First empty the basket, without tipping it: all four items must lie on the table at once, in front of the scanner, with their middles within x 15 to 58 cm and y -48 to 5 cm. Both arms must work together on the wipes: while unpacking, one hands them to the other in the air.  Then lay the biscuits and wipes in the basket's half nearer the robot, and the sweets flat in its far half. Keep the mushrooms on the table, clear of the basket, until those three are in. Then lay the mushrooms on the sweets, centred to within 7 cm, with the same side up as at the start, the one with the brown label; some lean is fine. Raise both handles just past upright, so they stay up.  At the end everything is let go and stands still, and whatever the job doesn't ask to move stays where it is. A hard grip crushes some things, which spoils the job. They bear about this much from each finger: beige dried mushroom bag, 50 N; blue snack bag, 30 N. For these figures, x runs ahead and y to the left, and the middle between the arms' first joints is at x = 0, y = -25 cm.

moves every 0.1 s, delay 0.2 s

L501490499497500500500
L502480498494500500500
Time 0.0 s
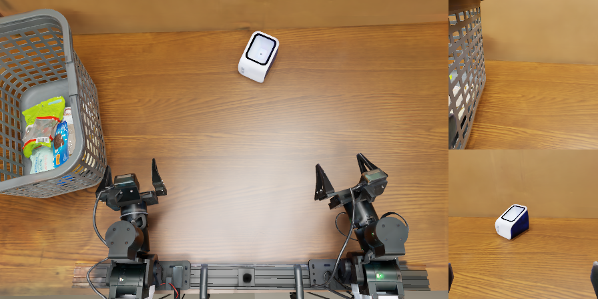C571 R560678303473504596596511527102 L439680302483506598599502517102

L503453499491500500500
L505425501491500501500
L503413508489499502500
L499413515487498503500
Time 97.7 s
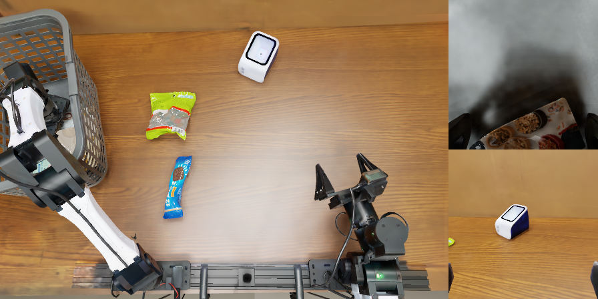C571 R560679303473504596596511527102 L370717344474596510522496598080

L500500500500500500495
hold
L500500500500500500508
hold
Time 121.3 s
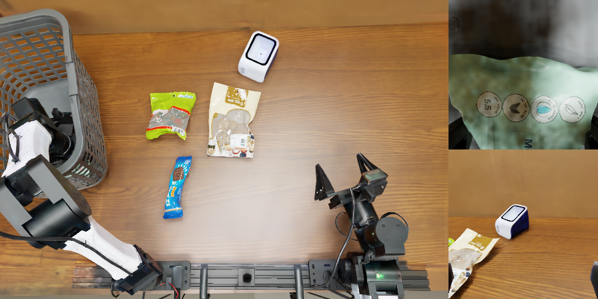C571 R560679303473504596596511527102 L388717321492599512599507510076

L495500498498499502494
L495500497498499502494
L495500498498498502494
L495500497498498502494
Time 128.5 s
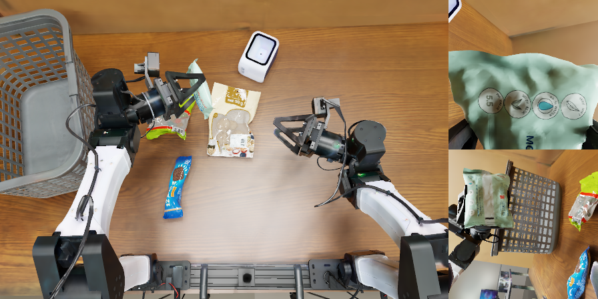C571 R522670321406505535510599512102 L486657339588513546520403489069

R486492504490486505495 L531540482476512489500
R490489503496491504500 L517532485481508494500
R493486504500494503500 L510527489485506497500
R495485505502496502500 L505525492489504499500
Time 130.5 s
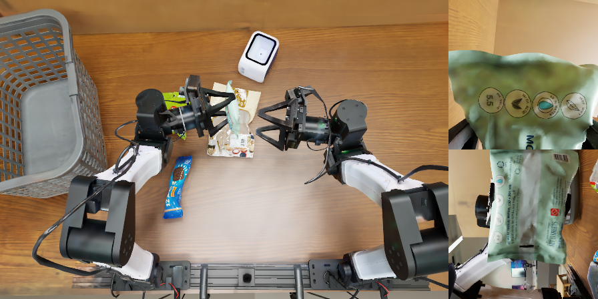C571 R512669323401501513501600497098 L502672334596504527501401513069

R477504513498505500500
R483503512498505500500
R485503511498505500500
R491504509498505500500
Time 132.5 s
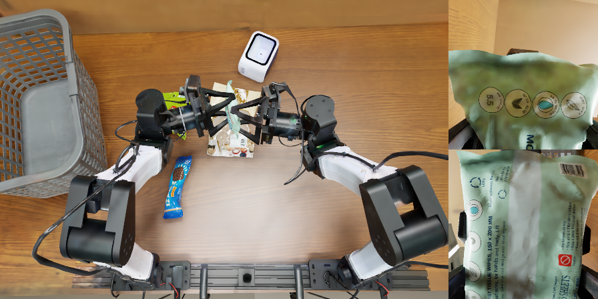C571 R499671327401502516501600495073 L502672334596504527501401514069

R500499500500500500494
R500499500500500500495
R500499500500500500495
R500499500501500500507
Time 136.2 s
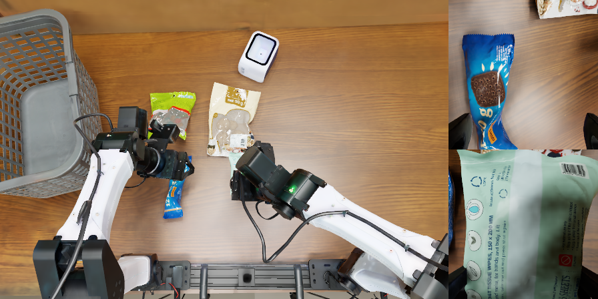C571 R507701294469591527595531505070 L464702304538592508591464480078

R515529500510508476500 L488508497501504512500
R512530502510507481500 L492505498501502507500
R510529504508506488500 L496502499501501504500
R508529505506505494500 L498501498
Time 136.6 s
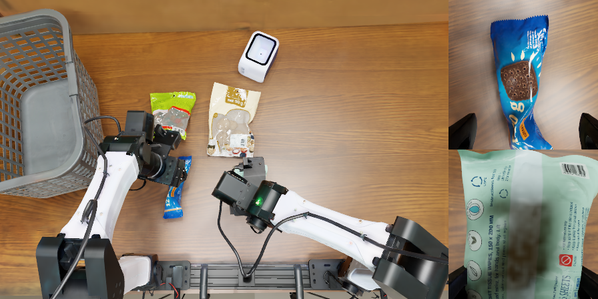C571 R511711290499595531600499506070 L459707303523597507594480473073

R510525503504505496500
R515525498502504495500
R514523497502504495500
R513522497502503495500
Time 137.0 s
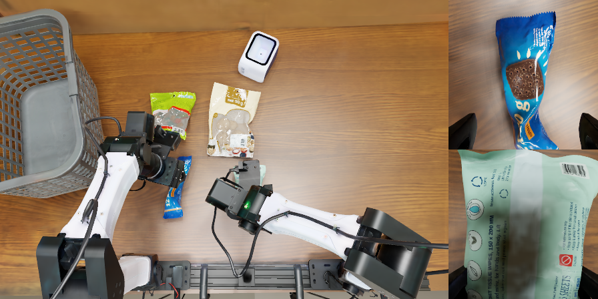C571 R510717291503593536600495504070 L458707302521598506594482473073

R513518497501503495500
R514513497501503495500
R513510498501503496500
R512509498501503496500
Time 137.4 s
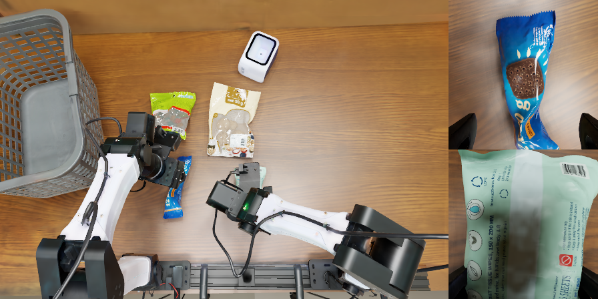C571 R511721291504593536600495503070 L458707302520598507594483472073

R512509498501503496500
R512509498501503496500
R510507498501503497500
R506504499
R502501500501501499515
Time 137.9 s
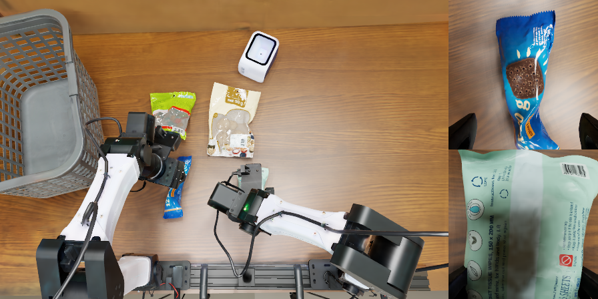C571 R513723291507593536600492502070 L458707302520598507594483472073

R501500500501500500515
R501500500500500500524
R501500499499500500516
R500500499499499500507
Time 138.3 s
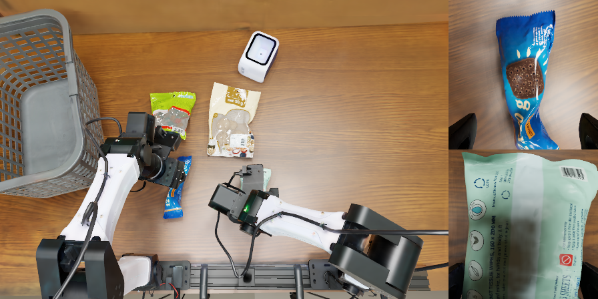C571 R514723291508592538600491500088 L458707302520598507594483472073

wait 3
R497495501
R494490504
R491483505
R487476508
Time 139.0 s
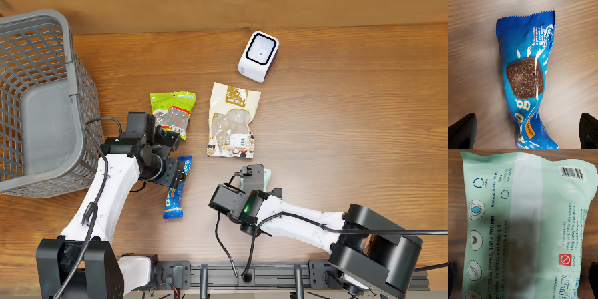C571 R514723291509592537600490500099 L458707302520598507594483472073

R488469507501500503500
R491463505501500504500
R490463504502500505500
R489465505503500507500
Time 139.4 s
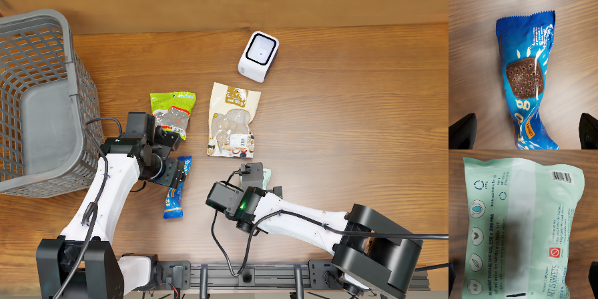C571 R515719291513593535599486501099 L458707302520598507594483472073

R490475505503500507500
R491481505502500506500
R492485505502500505500
R492486505502500504500
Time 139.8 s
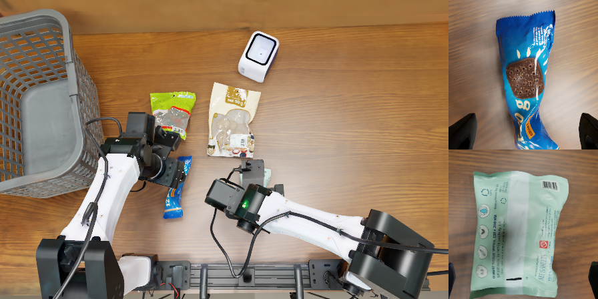C571 R514713291511593536599488501099 L458707302520598507594483472073

R492486505502500505500
R492486505502500505500
R493488504502500504500
R495492502
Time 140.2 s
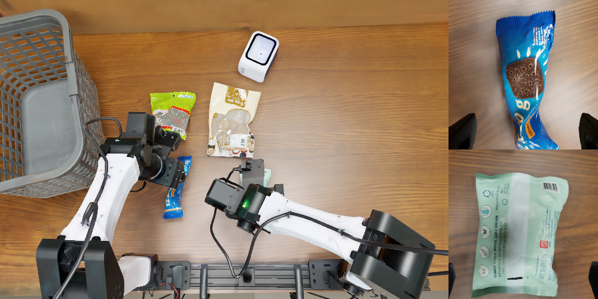C571 R514712291510592537599489500099 L458707302520598507594483472073

R498497501
hold
hold
R509495505499500501500 L502506500503500501500
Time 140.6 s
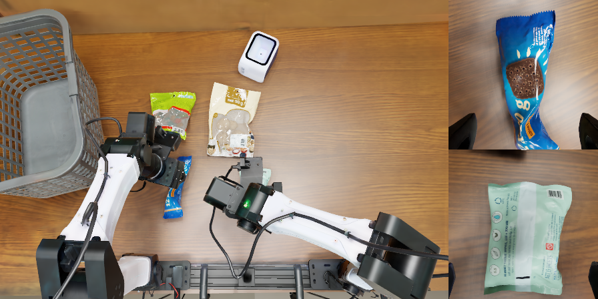C571 R512710292508592538600492500099 L458707302520598507594483472073

R518492511498500501500 L503512500507499503500
R538485518498500503500 L503521498508497505500
R555483521497500503500 L502527498508496506500
R569485516497498502500 L499528498504496505500
R573487511497496502500 L497526497500496503500
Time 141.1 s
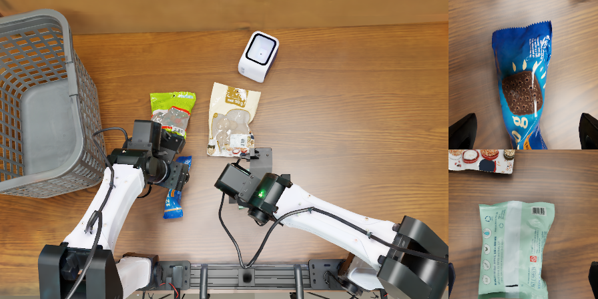C571 R518704297504592538600497497099 L460712303519597518594487470073

R575491501499494501500 L496521498498497502500
R574493494501492501500 L497520497496498502500
R570497485504491500500 L498519497496499502500
R566499479506490498500 L498517498497499502500
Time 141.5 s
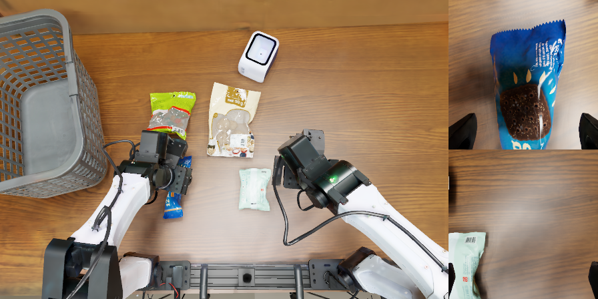C571 R544694304500591542600504491099 L461718304517596522595490472073

R552505476506489496500 L498513497497499502500
R540508477506489494500 L498510496497499502500
R524512481502489495500 L498507497497499502500
R514514484500490496500 L497507497497499502500
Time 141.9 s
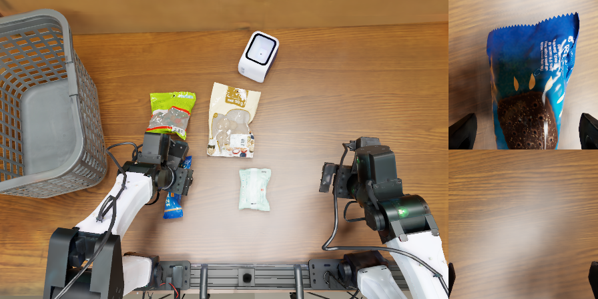C571 R568689299501584554599505491099 L461721304516596522596490472073

R504515490498492498500 L497507497497499502495
R498517493496493499500 L497506497497499501495
R497516495495495500500 L498504498498500501494
R497516496495497501500 L499503499499500501494
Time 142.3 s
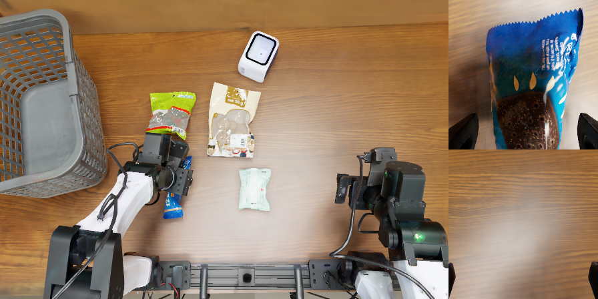C571 R574688296502580559600500497099 L461722303515597521596491473070

R498516496495499501500 L499502500499500501494
R498516496495499502500 L499501500500500500494
R499512497496500502500 L500499500500500500494
R499507499 L500499501500500500494
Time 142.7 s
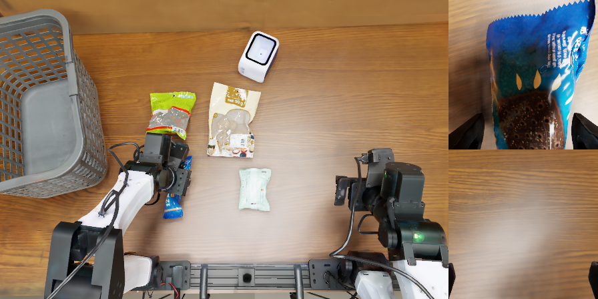C571 R574689295501581558600499500099 L460723303514597519596491473061

R499504500 L500499501500500500494
R500502500 L500499501500500500494
L500499501500500500494
L500499501500500500494
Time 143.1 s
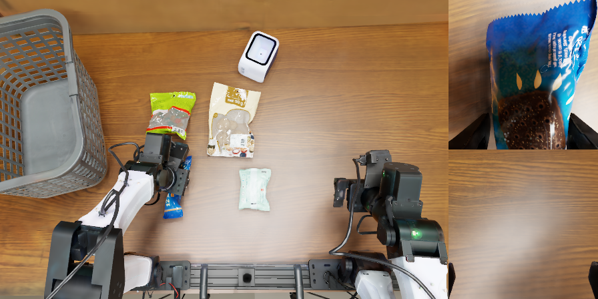C571 R573691294499583556600501500099 L460723303514597519596491473052

L500499501500500500494
L500499501500500500494
L500499501500500500494
L500499501501500500495
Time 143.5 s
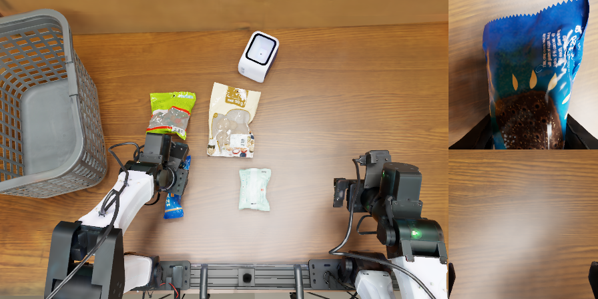C571 R573692294499583556600501500099 L460723303514597519596491473046

L500499501501500500495
L501494504501500500507
L501489506
L502482508
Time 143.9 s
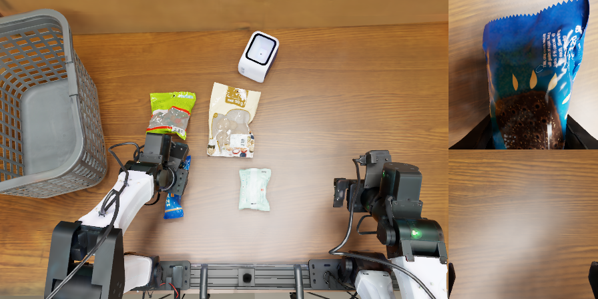C571 R573692294499583556600501500099 L460723303514597519596491473045

L502477510
L502466511505500499500
L502458510506500499500
L502459511507500498500
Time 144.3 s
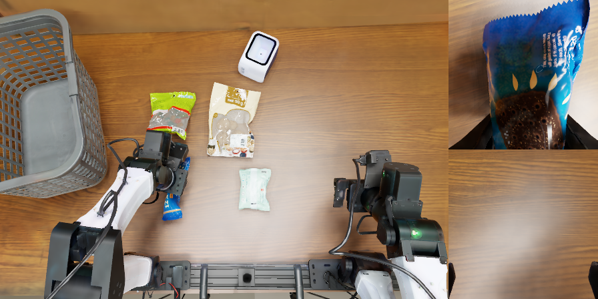C571 R573692294499583556600501500099 L460721301513598514596491473045

L502465511508500498500
L502476509506500498500
L502483509506500498500
L503487510506500498500
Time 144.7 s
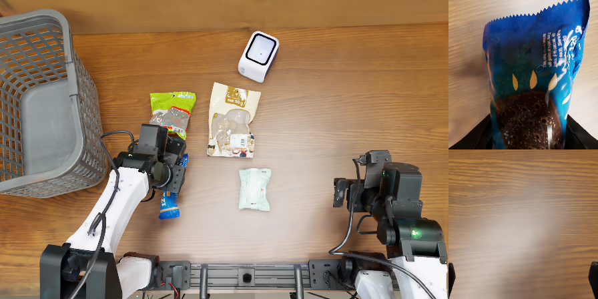C571 R573692294499583556600501500099 L460712301513598515596491473045

L503488509505500498500
L502488509505500499500
L503488510505500498500
L502490508505500499500
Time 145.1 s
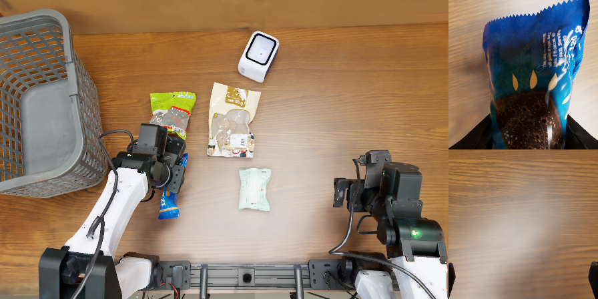C571 R573692294499583556600501500099 L460711301513598515596491473045

L502494505503500499500
L502497502
L502499502
L501499501
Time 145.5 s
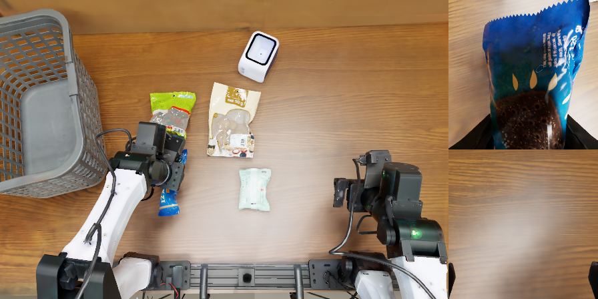C571 R573692294499583556600501500099 L460709303514597519596492473045

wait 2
L498490507501499500500
L495480513502499501500
L488460522503498503500
L481448526504497504500
L473439528505496506500
